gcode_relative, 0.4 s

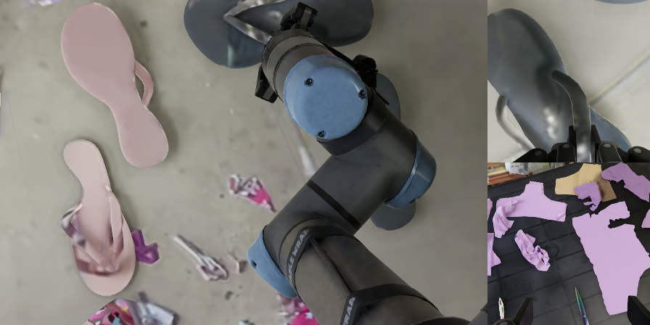R 374 -362 432, 51 1 -86, 1 -100 -1, 88. L 512 631 -614, 21 2 -98, -90 38 -19, 16. Camera 468 786 368, -12 -12 -99, 3 -99 11

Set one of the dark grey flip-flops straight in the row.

T2 G91 G1 X-0.4 Y0.1 Z0.0 A0.0 B-0.2 C-0.1 S0.0
